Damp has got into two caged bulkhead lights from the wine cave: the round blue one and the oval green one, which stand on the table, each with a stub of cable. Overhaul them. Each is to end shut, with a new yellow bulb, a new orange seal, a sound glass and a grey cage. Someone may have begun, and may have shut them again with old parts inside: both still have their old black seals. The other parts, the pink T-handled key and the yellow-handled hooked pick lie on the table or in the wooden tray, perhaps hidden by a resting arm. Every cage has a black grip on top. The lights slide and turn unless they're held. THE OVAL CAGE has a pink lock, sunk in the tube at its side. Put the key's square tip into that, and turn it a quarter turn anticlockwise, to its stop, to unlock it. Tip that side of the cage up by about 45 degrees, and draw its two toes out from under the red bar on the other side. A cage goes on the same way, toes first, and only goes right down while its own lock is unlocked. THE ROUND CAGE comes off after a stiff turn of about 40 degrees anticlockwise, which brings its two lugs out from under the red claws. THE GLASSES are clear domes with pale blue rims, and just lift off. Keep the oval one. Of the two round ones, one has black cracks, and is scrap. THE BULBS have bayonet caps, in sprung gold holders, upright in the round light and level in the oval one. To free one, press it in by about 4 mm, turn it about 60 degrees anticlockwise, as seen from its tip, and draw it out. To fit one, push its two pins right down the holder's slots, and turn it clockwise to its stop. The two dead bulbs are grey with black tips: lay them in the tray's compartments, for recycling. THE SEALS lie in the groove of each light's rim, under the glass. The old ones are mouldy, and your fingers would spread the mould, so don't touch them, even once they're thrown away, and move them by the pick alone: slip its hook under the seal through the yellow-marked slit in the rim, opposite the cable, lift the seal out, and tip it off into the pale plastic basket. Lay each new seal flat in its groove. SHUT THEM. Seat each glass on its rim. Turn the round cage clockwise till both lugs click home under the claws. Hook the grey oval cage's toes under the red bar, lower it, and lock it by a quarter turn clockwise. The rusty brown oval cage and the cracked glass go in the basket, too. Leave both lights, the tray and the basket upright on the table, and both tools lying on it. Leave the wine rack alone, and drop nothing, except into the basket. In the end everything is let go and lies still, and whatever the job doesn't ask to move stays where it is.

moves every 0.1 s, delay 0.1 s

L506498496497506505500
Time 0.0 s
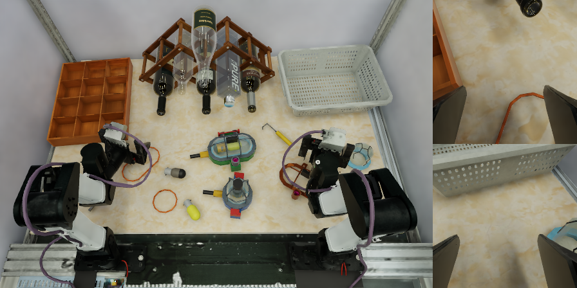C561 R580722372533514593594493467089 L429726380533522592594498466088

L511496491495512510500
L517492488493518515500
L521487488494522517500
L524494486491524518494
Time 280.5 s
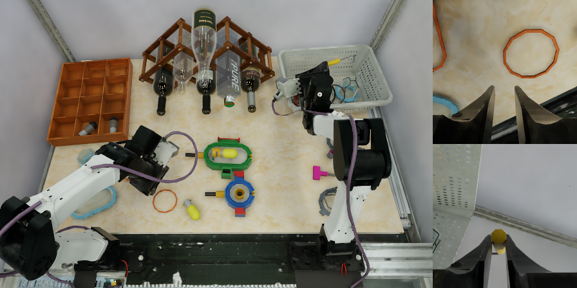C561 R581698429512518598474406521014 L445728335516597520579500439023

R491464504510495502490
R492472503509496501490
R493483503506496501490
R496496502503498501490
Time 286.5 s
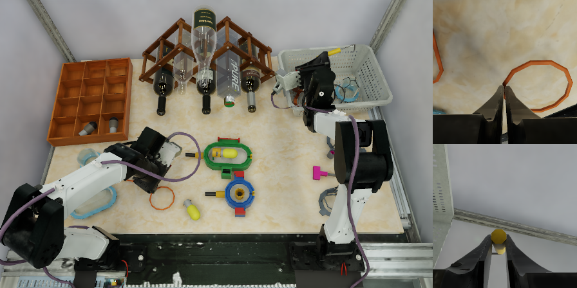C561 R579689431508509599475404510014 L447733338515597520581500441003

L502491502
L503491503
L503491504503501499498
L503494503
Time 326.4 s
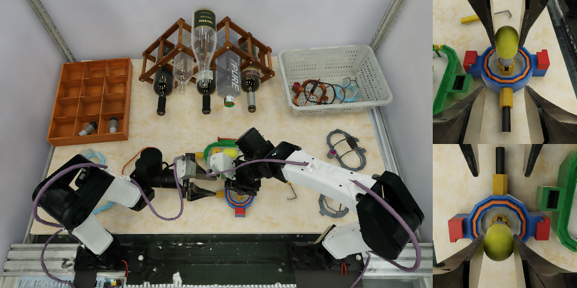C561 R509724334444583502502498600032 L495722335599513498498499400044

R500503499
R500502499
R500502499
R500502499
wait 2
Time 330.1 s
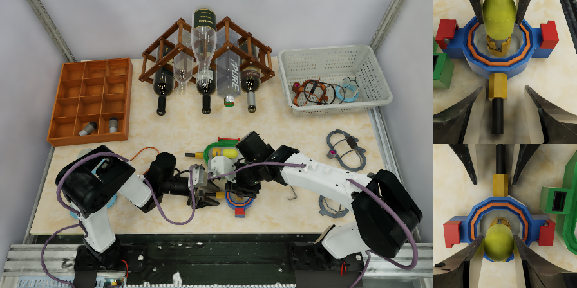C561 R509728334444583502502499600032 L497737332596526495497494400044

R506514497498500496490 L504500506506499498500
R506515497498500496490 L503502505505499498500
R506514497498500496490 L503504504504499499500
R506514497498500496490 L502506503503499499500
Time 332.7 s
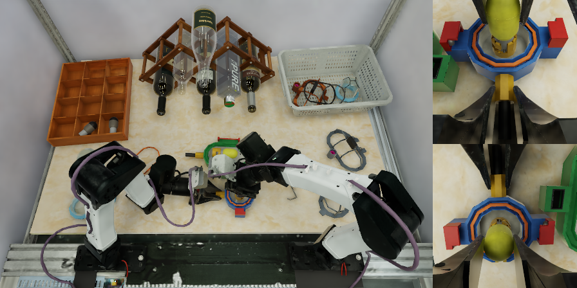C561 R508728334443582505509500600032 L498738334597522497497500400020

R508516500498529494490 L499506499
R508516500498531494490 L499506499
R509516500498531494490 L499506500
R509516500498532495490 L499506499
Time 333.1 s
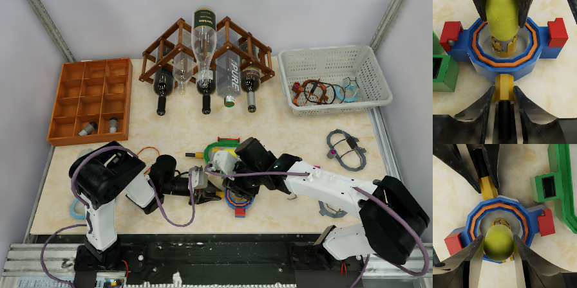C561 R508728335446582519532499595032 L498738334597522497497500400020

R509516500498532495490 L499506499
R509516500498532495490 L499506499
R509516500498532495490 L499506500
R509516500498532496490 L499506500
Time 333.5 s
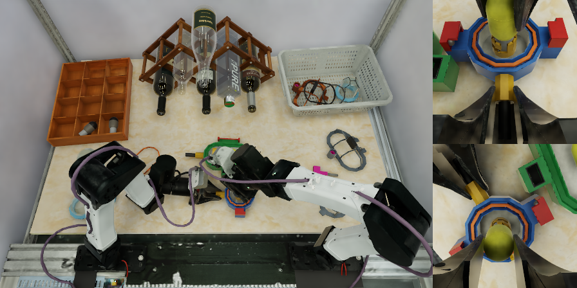C561 R509728336454582532556499583032 L498738334597522497497500400020

R509516500498532496490 L499506499
R509515500498532496490 L499506499
R509515500498533496490 L499506500
R509515500497533496490 L499506500
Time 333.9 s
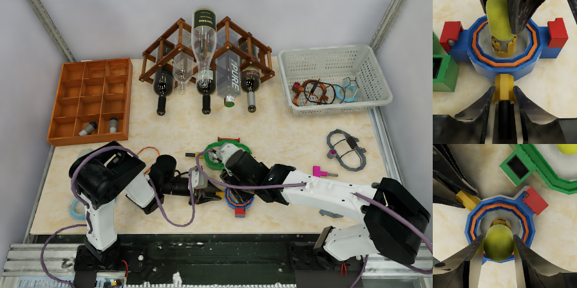C561 R509728336463582544576499565032 L498738334597522497497500400020

R509514500498533497490 L499506500
R509514500498532497490 L499506500
R509514499498525497490 L499506499
R508514498498517497490 L499506499
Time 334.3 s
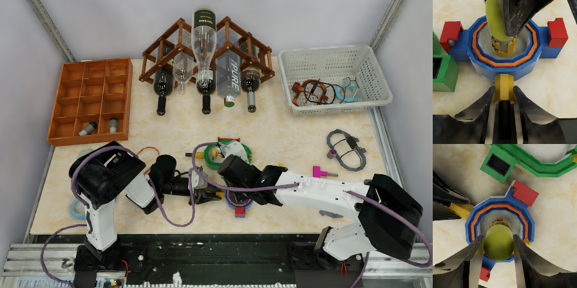C561 R510728337476582552590499543032 L498738334597522497497500400020

R507514498498511497490 L499506500
R507514498498507496490 L499506500
R505511498498504496490 L499506500
R504507499498502497490 L499506500
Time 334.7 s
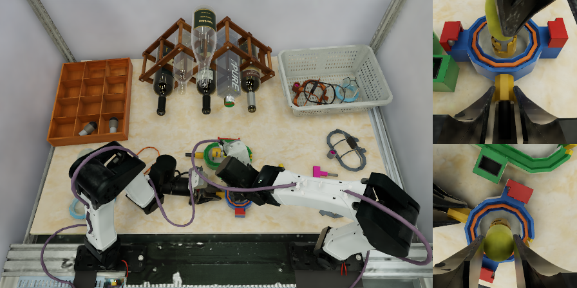C561 R510728337480582554593499536032 L498738334597522497497500400020

R503504499499501497490 L499506500
R502500500 L499506499
R501497500500499498490 L499506499
R501494501 L499506500
R501494501 L499506500
R501494501 L499506500
R501494501 L499506500
R500495500 L499506499
R501496500 L499506499
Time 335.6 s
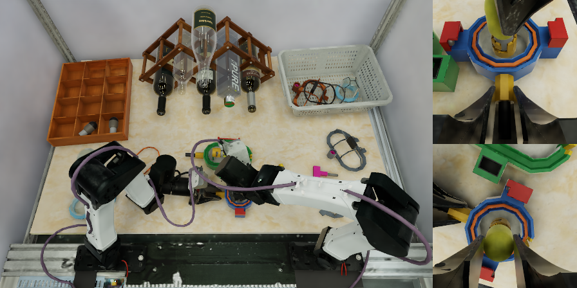C561 R510727337481582553593499536032 L498738334597522497497500400020

R501497501 L499506499
R501498501 L499506500
R501498501 L499505500
R500497502 L498505500
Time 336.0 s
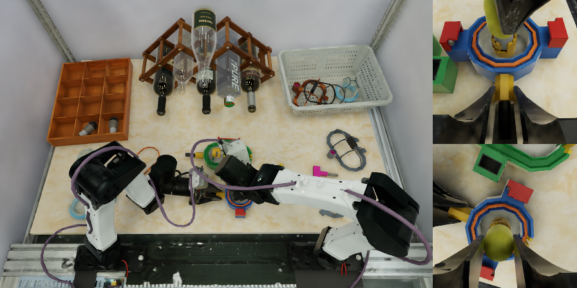C561 R510727337481583553593499536032 L498738333597522496496500400020

R500497502 L498505500
R499498502 L497505500
R499497502 L497505500
R498498502 L497505500
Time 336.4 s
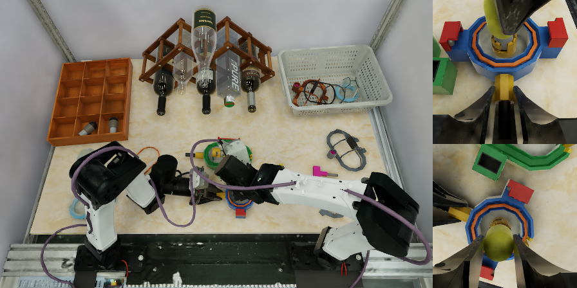C561 R511727336481583552593498536032 L499738333597522496496500400020

R498498502 L497505500
R498498502 L497505500
R499498502 L497505501
R498498502 L497505501
R498498502 L497505501
R498498502 L497505500
R499498502 L497505501
R499498502 L497505500
R499498502 L497505501
R498498501 L497505501
R498498501 L497505501
R498498501 L497505500
R499498502501500501516 L498502500500499501525
R499498502501500501516 L500499500500500500525
R499498501501500501515 L500499499500500500523
L499499497
R505497494 L497486496
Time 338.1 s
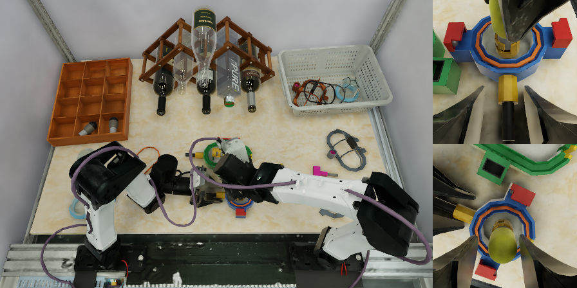C561 R509725337480583553593499537046 L499738334597523497497501400043

R507490490 L494474496
R510476485 L483461498499500501500
R514465480 L473452502500499500500
R527466489502502500500 L465465506498497504500
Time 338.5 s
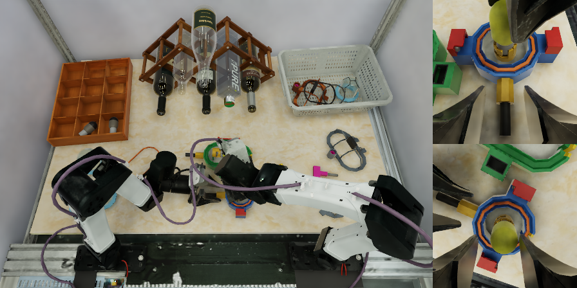C561 R509721335478582553592500539046 L497731334597524498498500400043

R541475498505504500500 L463485505494496509500
R554487505507504499500 L466502502490496512500
R560498509507504497500 L470505504490495512494
R560506511507502495500 L471500508493494511494
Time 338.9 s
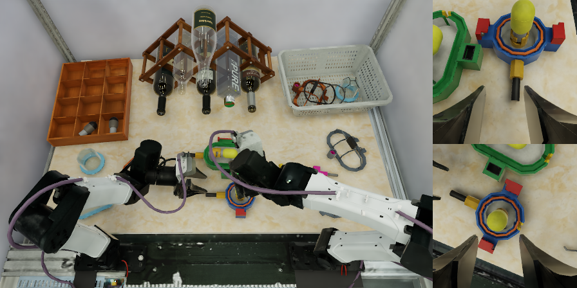C561 R516708335471575559593506537046 L486726338594533505506496400043

R556508511507501495500 L472496511495493510500
R539510506504498495500 L480494510498495507500
R534509506504497497500 L480494511498495507500
R532509508505496499500 L479494512498494508500
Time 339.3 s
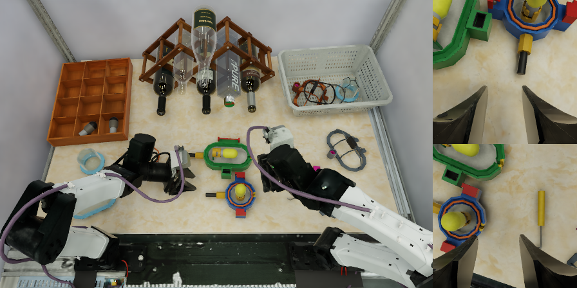C561 R533706339475569568594503533046 L478727340589545508515489402039

R540511511506496500500 L475492517498492509500
R530510508505496500500 L481489516501494506500
R525508509506493501493 L480491515500494506495
R523510510506492502493 L479493514499493507495
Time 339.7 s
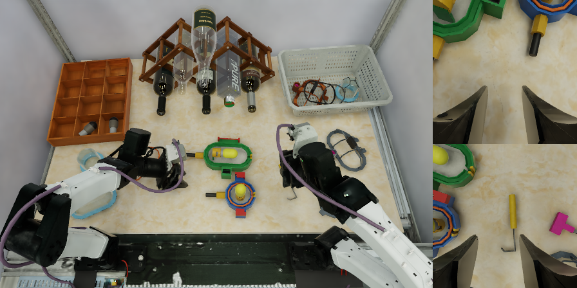C561 R546705343477563574596502529046 L471728343583555512523486404038

R530512513507493503495 L475491518499492508500
R523512510505493502500 L481490517501494506500
R517507510507490503500 L480492516500494506500
R517505511508488504500 L479494516499493507500
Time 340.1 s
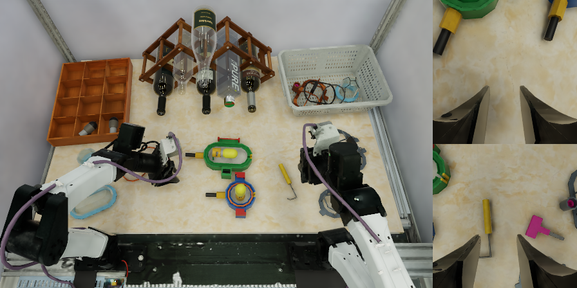C561 R558706347479558579597501525040 L464728347576563516531486406034

R526507514509490505500 L475495519498491509500
R520508511507491505500 L481495517499493507500
R514507512509488505493 L480496516499493507495
R513508513509487506493 L478497516498492508495
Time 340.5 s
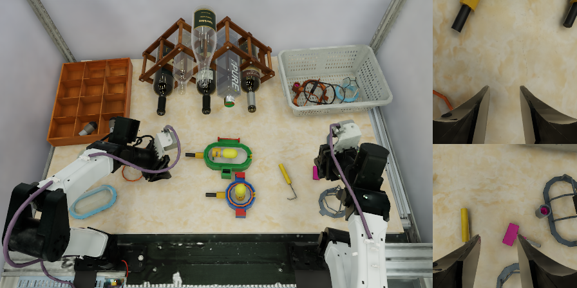C561 R570705351478550584597501524040 L458727350568571518540486409033

R523508515511489506495 L474496520498491509500
R519507511509491505500 L480495519500493507500
R516508512510490505500 L479495517499493507500
R517510512511490506500 L478496517499492508500
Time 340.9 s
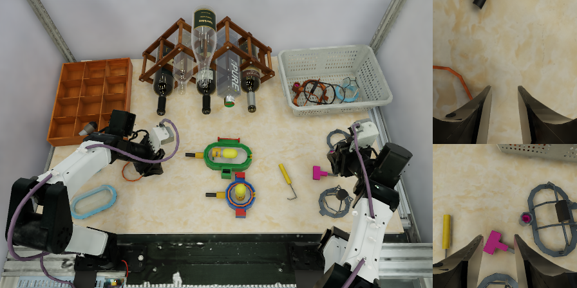C561 R580707355475544586596504526034 L451728353559579520548486413029

R525511514513491506500 L474496521498490509500
R520511510510493505500 L480496519500492507500
R517512510511492505500 L478496517499492507495
R517511510513492504500 L477496517499491508495
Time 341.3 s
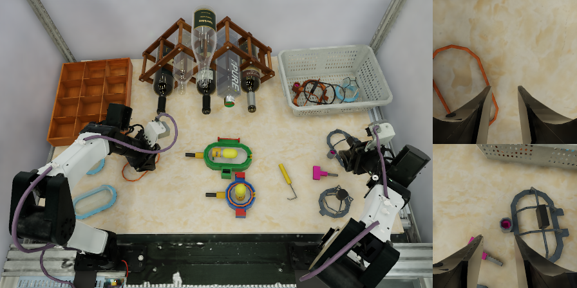C561 R590710359472536589596507528034 L444728357549585520555488417029

R525515512513493505500 L472496521498489509500
R518516507510494505500 L479496519500491507500
R514512507510494504500 L477497518499491508500
R512507507511493503500 L477497517498490508500
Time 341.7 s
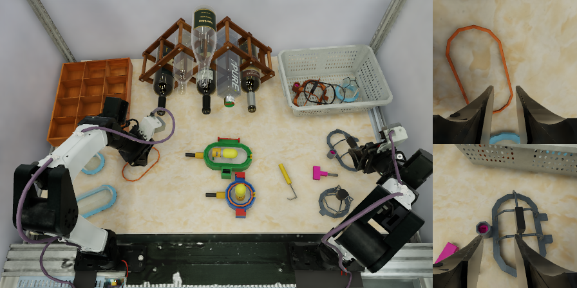C561 R599715363470528591595508529034 L437728360538590520561491422025

R514509507510494504500 L476496520498489508500
R512510505507495506500 L479496519499490507500
R504501503506496504500 L481497515499491506495
R499494502506496503500 L484496513500491505495
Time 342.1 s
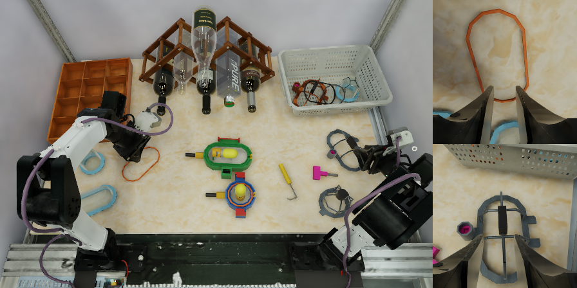C561 R605720365468521592595507531034 L431728364528594518567495426024

R495494500504496503500 L485496514500491504500
R494498498502496504500 L487496514501492503500
R493501496500497506500 L489497514501492502500
R493503496499497506500 L489497513502493502500
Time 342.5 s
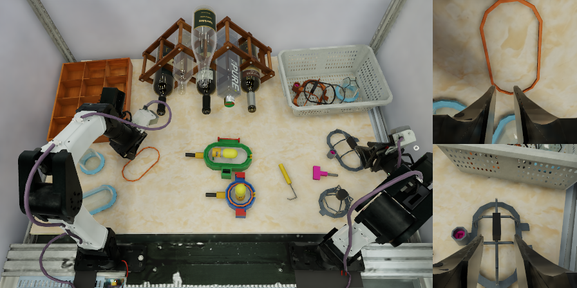C561 R606717366467518593594503533034 L427728365521596517570497429020

R494503496499498505500 L490497512502493502500
R495504497499498504500 L490496513502493502500
R496503498499499503500 L493496512502494501500
R497503498 L496497511503495499500
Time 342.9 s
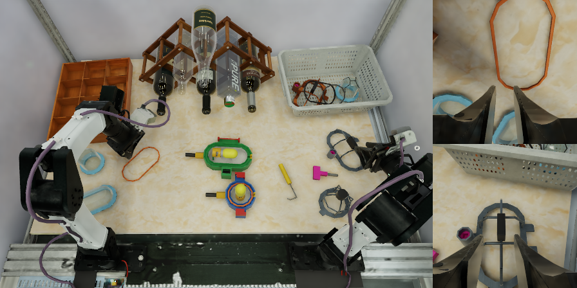C561 R605717366465516592594506535034 L424728366517597516572499431020

R498502499 L498497509503495498500
R499502499 L499497509503495498500
R499502499 L499497509503495498500
R499502499 L500497509503496498500
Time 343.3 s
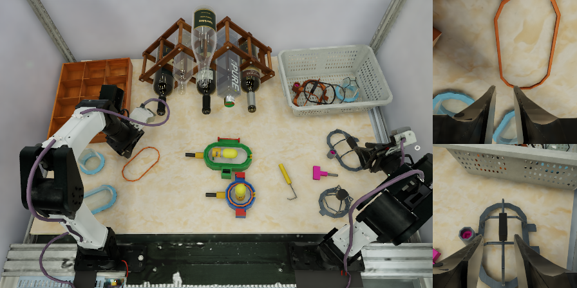C561 R605717366464516592593507535034 L423728367515598515573499432020

R499502499 L500497509504497498500
R499502499 L501498508503498498500
R499502499 L502499507503499498500
L502499505
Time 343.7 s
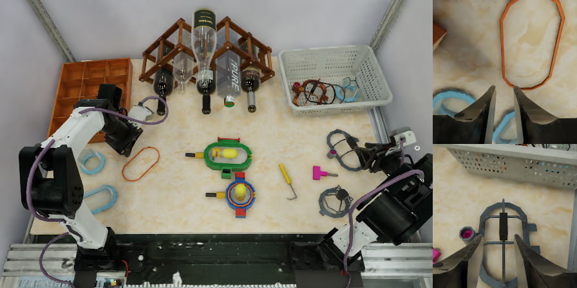C561 R604718366464516592593507535034 L423728368515597517575500434020

L503499504
L502499502
L502499501
hold
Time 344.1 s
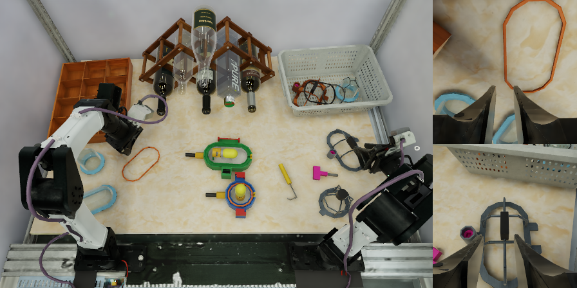C561 R604718366464516592593508535034 L423727369516597519575500434020

hold
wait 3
L502511503
L504520505500499500500
L505522506
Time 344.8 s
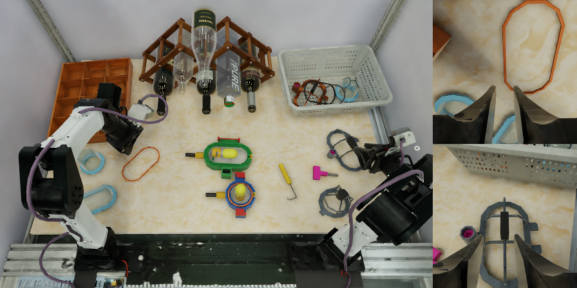C561 R604718366464516592593508535034 L423728370517597520575500434020

L505525503
L504524499
L503520496
L503519495
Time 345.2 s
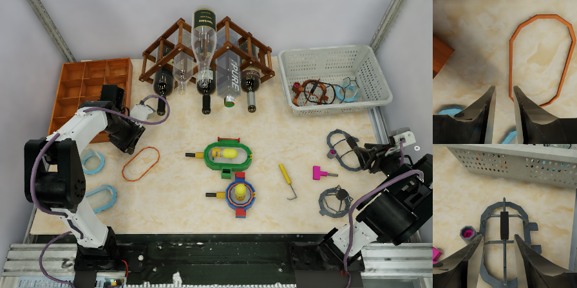C561 R604718366464516592593508535034 L424733372517596521576500435020

L503517494
L503517494
L503515493
L503515493
